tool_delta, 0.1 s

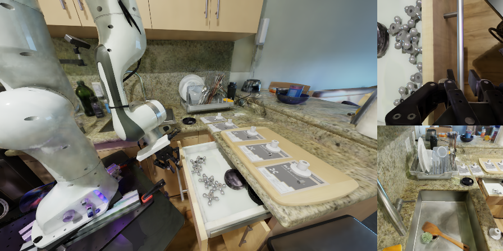R -69 426 379, 49 85 -20, -87 46 -18, 24. Camera 534, -1 46 89, 100 2 0

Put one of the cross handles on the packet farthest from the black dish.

R512475464486502510501
